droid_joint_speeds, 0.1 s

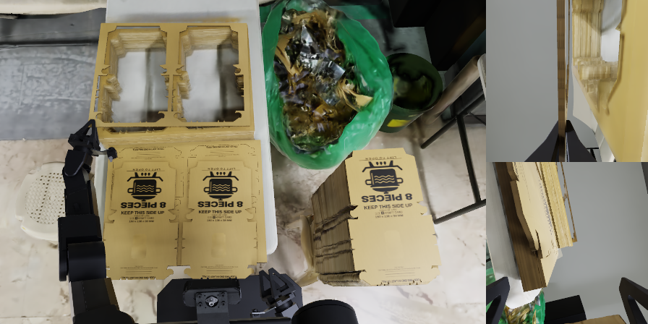R joints 32 16 26 -74 73 -57 -9, 161 -126 46, 90 41 11, -2 -23 97, 99. L joints 36 -23 -9 26 -65 25 31, 635 400 131, 98 -21 -3, -2 1 -100, 4. Camera 80 -48 1324, 32 -2 -95, -4 -100 0

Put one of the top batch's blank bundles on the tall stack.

[0.07, -0.23, -0.37, 0.01, 0.94, 0.21, 0.42, 0.01, 0.00, 0.00, 0.00, 0.00, 0.00, -0.01, 0.00, 1.00]
